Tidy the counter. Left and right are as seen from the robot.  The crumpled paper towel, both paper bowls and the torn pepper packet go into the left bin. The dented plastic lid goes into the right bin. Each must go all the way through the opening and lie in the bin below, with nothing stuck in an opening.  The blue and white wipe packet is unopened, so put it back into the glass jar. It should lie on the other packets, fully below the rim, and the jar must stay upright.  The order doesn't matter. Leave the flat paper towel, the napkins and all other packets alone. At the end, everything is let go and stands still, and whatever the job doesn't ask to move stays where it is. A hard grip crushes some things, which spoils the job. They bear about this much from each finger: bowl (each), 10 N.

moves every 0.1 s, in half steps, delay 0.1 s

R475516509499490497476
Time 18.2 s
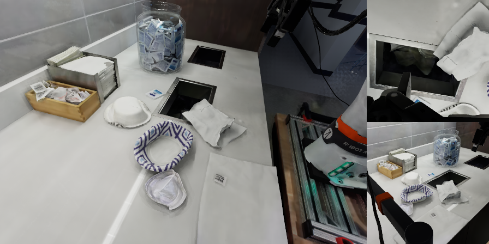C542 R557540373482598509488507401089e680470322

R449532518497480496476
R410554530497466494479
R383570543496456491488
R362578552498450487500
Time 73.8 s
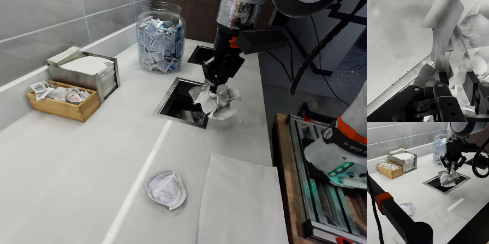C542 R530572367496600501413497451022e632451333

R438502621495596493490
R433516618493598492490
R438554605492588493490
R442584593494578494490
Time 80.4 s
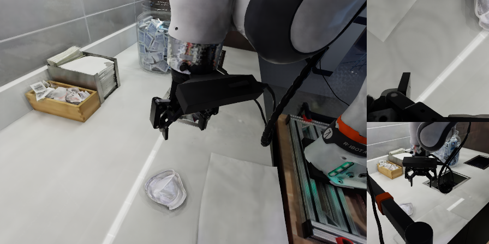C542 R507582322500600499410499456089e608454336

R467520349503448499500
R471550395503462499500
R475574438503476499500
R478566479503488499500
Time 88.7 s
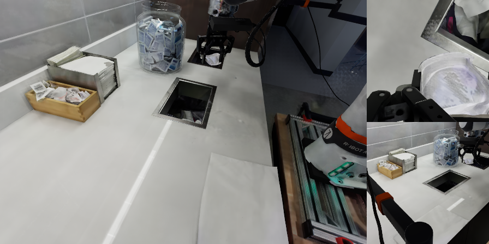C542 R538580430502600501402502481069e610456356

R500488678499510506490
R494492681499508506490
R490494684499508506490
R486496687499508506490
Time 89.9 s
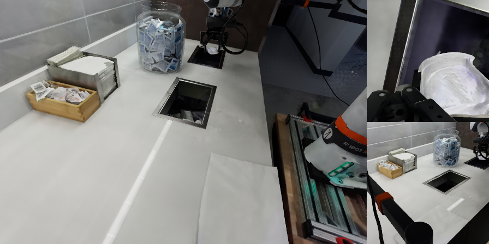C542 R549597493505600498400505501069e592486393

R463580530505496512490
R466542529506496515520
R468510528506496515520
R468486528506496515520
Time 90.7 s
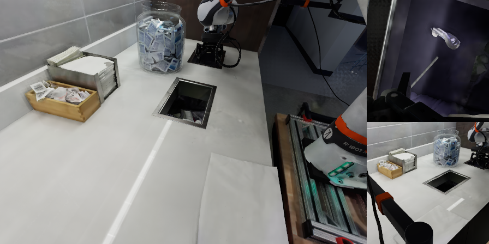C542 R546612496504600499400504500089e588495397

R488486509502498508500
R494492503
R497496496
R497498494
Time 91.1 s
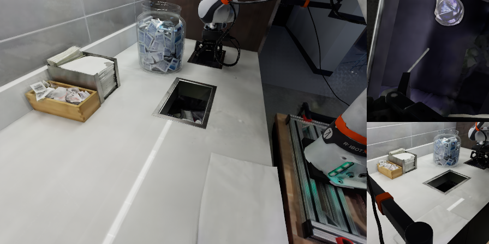C542 R544610498500600501400500499089e589495398

R499498493
R503498495
R505498496
R505498496
R505500496
R505500496
R505500496
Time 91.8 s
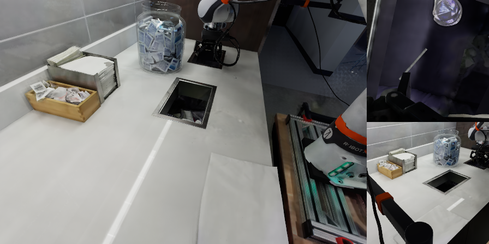C542 R544609498499600500400499498089e589495398

R504500497
hold
hold
hold
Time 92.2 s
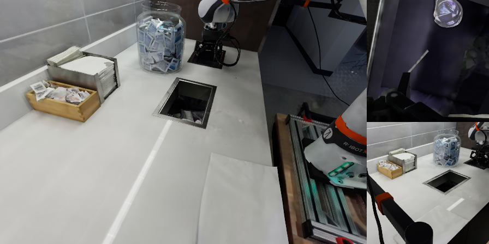C542 R544609497499600500400499499089e590494398

hold
R499474502
R500446500
R501404498
R505374491
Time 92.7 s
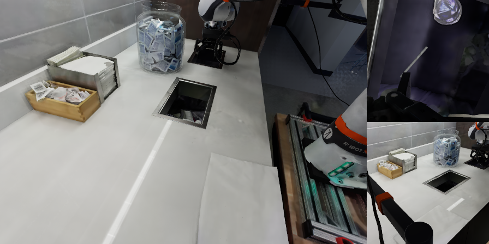C542 R544606498499600502400499498089e590492397

R516358470
R525354454495500497500
R539366433496500495500
R550378418494500494500
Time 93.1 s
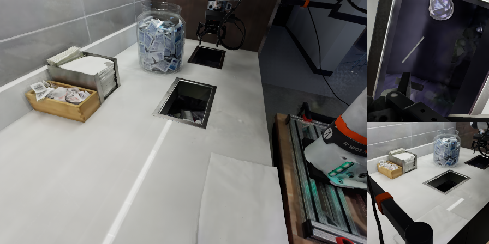C542 R544586497497600502400497498089e593483391

R550402418495500493500
R546420425497500494500
R534452446497502494500
R525478463497502494500
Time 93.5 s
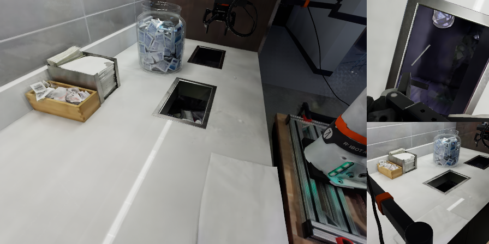C542 R549570488497600502400497498089e599471382

R518496480497502494500
R514502492498502492500
R510502499499502493500
R509498500499502493500
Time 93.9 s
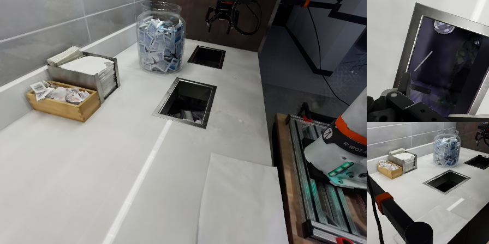C542 R550569484497600501400497498089e601468379

R504498500
hold
R501496503
R498496504
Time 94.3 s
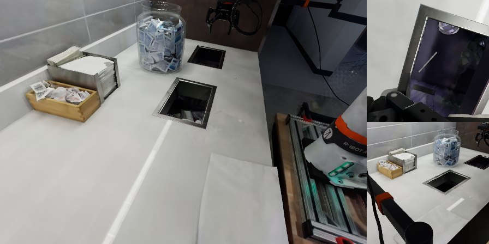C542 R551569484499600500400499498089e601468379

R497496505
R497498505
R497500505
R500502504
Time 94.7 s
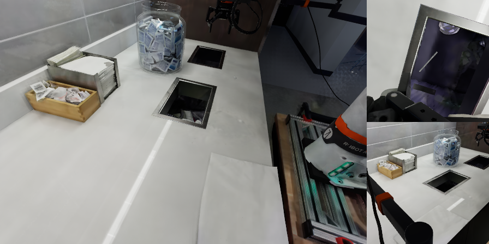C542 R551568484500600500400500498089e601468379

R500504504
R500504504
R500504504
R500504504
R501504503
hold
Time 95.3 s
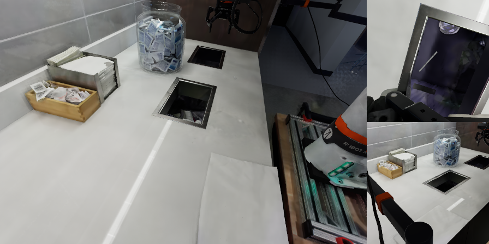C542 R551568484500600500400500498089e600469379

hold
hold
hold
hold
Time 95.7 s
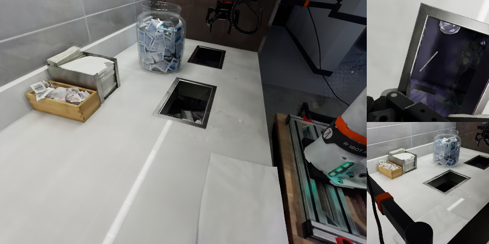C542 R551569484500600500400500499089e600469380

hold
hold
hold
hold
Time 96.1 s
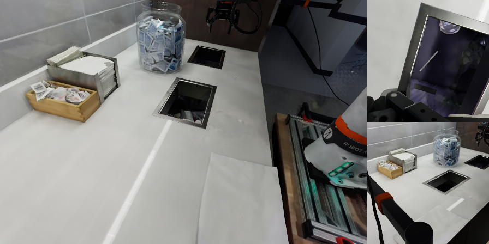C542 R551569484500600500400500499089e600469380

done
